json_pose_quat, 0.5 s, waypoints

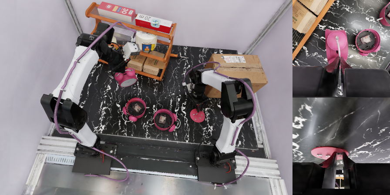R 276 -247 15, -19 -11 -98, 50 -86 0, 9. L 344 179 256, 26 -54 -80, -92 -39 -4, 3. Camera -114 46 882, 45 2 -89, 7 -100 1
{"right": {"position": [0.276, -0.247, 0.015], "rotation": [0.028, 0.960, 0.259, -0.107], "gripper": 0.009}, "left": {"position": [0.344, 0.179, 0.256], "rotation": [0.159, 0.788, -0.528, 0.273], "gripper": 0.003}}

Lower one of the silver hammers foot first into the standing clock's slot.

{"right": {"position": [0.276, -0.246, 0.015], "rotation": [0.027, 0.961, 0.253, -0.105], "gripper": 0.002}, "left": {"position": [0.363, 0.086, 0.260], "rotation": [0.218, 0.824, -0.452, 0.262], "gripper": 0.000}}
